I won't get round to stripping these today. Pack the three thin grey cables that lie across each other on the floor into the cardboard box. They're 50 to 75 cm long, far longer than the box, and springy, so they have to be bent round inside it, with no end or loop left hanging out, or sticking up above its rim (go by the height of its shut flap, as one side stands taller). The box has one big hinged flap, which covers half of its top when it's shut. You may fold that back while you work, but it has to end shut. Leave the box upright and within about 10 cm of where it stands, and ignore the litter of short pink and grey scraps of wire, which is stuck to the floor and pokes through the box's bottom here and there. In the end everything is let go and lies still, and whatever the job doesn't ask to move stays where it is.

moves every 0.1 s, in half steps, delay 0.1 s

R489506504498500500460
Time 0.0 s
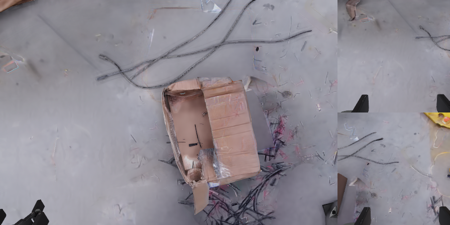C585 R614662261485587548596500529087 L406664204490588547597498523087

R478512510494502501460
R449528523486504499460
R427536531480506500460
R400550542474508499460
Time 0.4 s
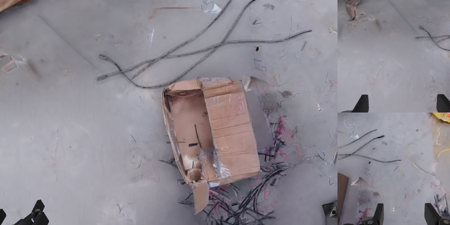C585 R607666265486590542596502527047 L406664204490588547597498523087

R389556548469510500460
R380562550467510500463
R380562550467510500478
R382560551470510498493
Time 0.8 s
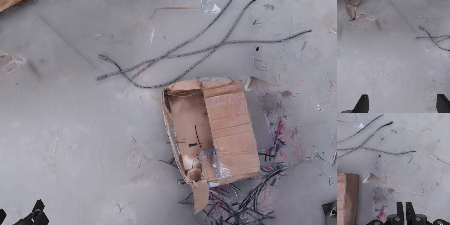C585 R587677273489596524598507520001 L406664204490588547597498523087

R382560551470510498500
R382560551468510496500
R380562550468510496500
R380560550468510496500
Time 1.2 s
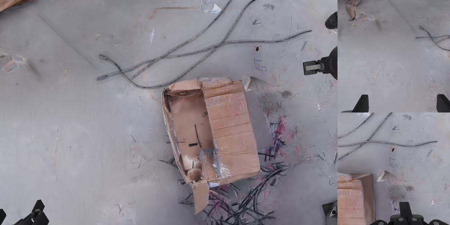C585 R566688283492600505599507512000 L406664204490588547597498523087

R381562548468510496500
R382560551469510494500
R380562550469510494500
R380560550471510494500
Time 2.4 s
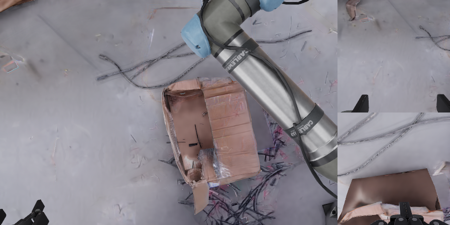C585 R515725298498584446600500496000 L406664204490588547597498523087

R479592463461500503500
R482584466465500501500
R483574470467500502500
R488552479477500502500
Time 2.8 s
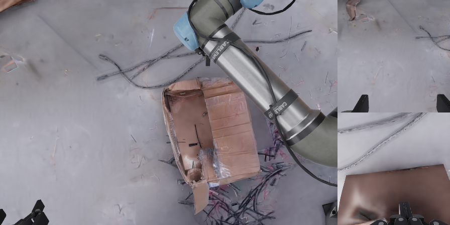C585 R511740291497569428600500496000 L406664204490588547597498523087

R490536486484500501500
R497518495
R498508498
hold
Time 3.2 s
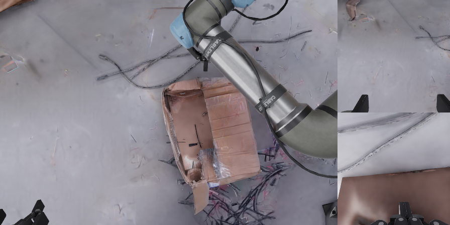C585 R510744289497564423600500496000 L406664204490588547597498523087

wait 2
R500502492
R501504484
R507504465496500501500
R509500453
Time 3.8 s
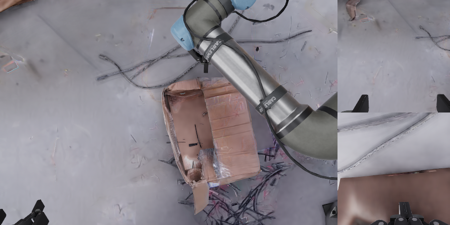C585 R511746287497564423600500496000 L406664204490588547597498523087

R507490452495498503500
R503478462497494504500
R498456479498488508500
R494446487500484510500
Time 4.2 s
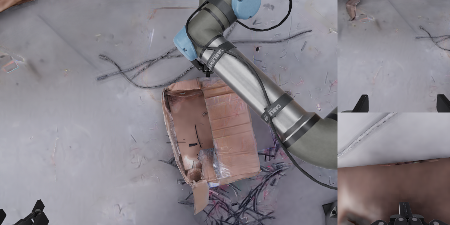C585 R512743279498561421600502499000 L406664204490588547597498523087

R496434497500474520500
R499432496501466527500
R509432496499450538500
R513434494498442544500
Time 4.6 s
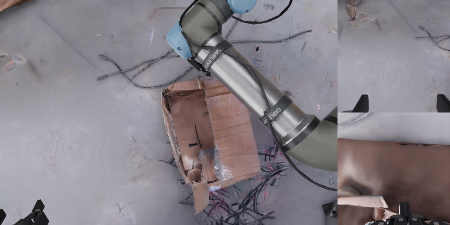C585 R512731279504562421597517518000 L406664204490588547597498523087

R525436499496434550500
R531442500497434548500
R540448502497434548500
R544452504495434546500
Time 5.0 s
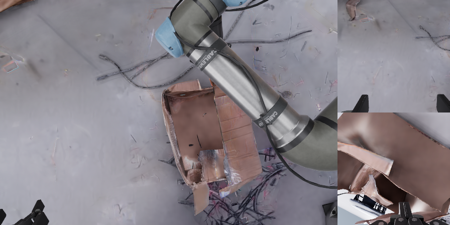C585 R517720279517563424571545554000 L406664204490588547597498523087

R554458506495434546500
R557458509495432548500
R566468509494434550500
R568476509492436549500
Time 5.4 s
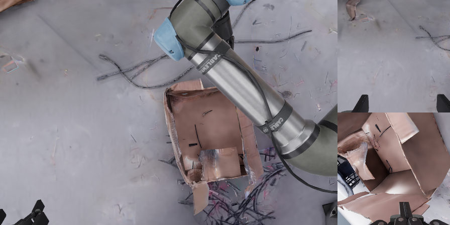C585 R528713280528567432528563573000 L406664204490588547597498523087

R576490507494440552500
R580498509496440554500
R580512505499444559500
R575518504501448559500
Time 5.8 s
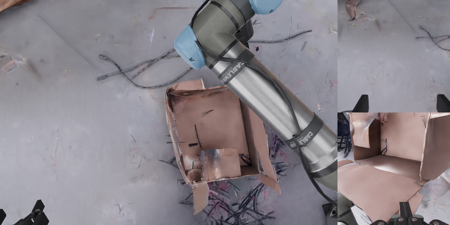C585 R541713282528575440477566572000 L406664204490588547597498523087

R565528502505458558500
R555530502510466553500
R538526501510478541500
R529518499509484528500
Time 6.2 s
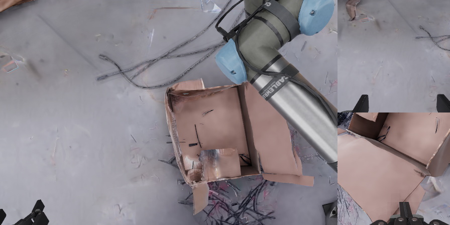C585 R552719282514585449441549565000 L406664204490588547597498523087

R512508500504492513500
R506502499501496506500
hold
hold
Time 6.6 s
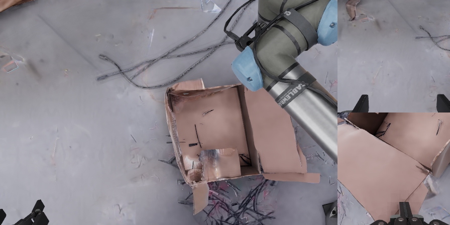C585 R553720282511586451436544563000 L406664204490588547597498523087

hold
hold
R496496509500500500531 L505508507498502502460
R492492519500500500531 L509516516498506502460
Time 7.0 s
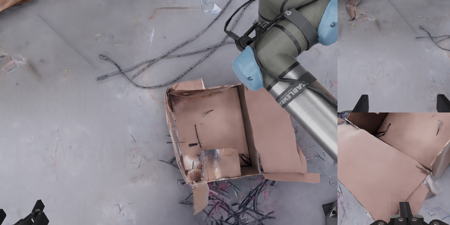C585 R553719282511586451436544563001 L406664204490588547597498523086

R482488539502500500530 L521540537493514505460
R477488555502500500518 L529556552491518506460
R473498574508500502506 L542578575484526511472
R476510583510498502500 L546584586482530511481
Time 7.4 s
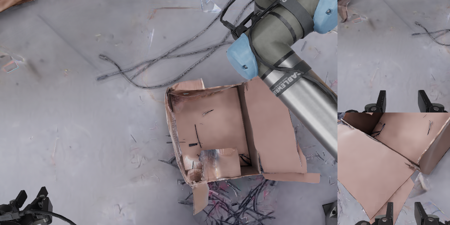C585 R549717291510587452436542564031 L411673213491590543599504513030

R481528588516498503500 L555594596479536512500
R485538589517496505500 L556594598480538510500
R487544587519498506500 L558596599480540510500
R487544587519496506500 L556594600480540510500
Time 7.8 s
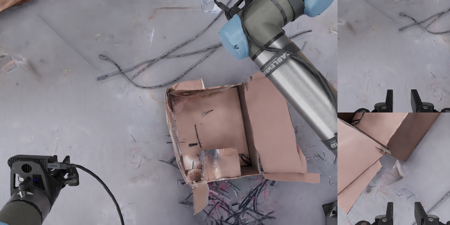C585 R546723307508592462434534567031 L421690230494594532599511488027

R487544589519498506500 L556592600480540508500
R487546589519496506500 L556592602480540508500
R487544589519496506500 L556592600480540506500
R487544587520496504500 L556592600483540505500
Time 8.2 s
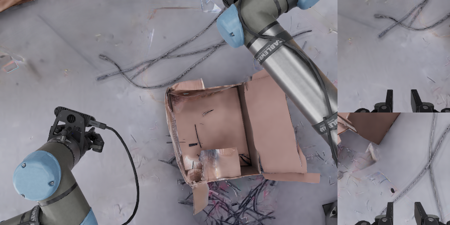C585 R544731323505596474431523569031 L431707249495598521592513462027

R489544590520496504500 L556592600481540502500
R487546589520498504500 L556592602481540502500
R488546585519496506500 L554592598481540502500
R488546581517498505500 L553592594484538501500
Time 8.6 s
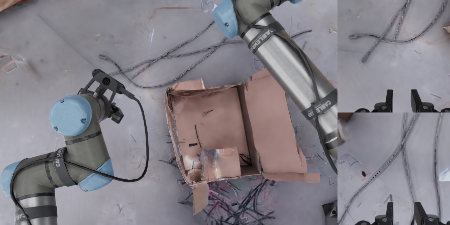C585 R541739339503599486430512570031 L441724267498599511579508439027

R490546571516496503500 L547592582486532499500
R489548565514498503500 L542592575488528500500
R490550553512498502500 L535592562492522500500
R491550549510498502500 L530590557494518501500
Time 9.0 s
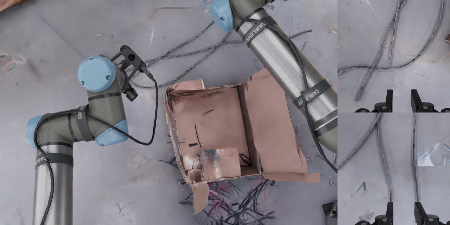C585 R540747351501600495428504570031 L449740281499600503566503425027

R492546539506498501500 L524582545496514499500
R493540535506498501500 L523572541496512499500
R497530524 L517550530496510499500
R497520516 L512534521498506500500
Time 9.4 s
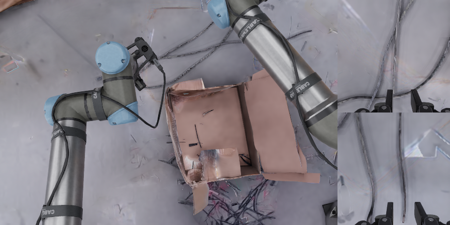C585 R538755357500600499428501569031 L454754288500600500560501420027

R498510508 L504516509
R499506504 L501508504
hold
hold
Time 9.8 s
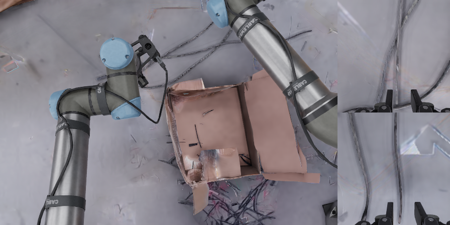C585 R538756358500600499428501569031 L454755289500600500559500419027

hold
R502512500 L502512500500502500500
R502522498502498500500 L502522500500504500500
R502540498502496500500 L502538500500506500500
R503548496500494500500 L500548498498508500500
R500534500 L500542498
